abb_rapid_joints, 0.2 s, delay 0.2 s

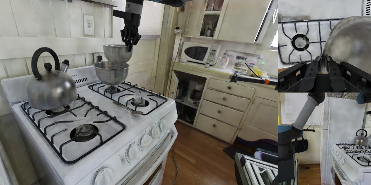R joints -212 -56 64 -106 -88 -100, 719 -277 255, 14 -4 -99, 92 -37 15, 7. Camera 406 381 340, 31 -86 -41, -93 -37 6
MoveAbsJ [-211.7,-56.3,64.1,-106.0,-88.0,-99.7], vmax, fine, tool0;
g_MoveTo 7.3;

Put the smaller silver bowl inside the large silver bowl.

MoveAbsJ [-211.0,-50.6,55.5,-101.2,-88.6,-99.3], vmax, fine, tool0;
g_MoveTo 0.0;
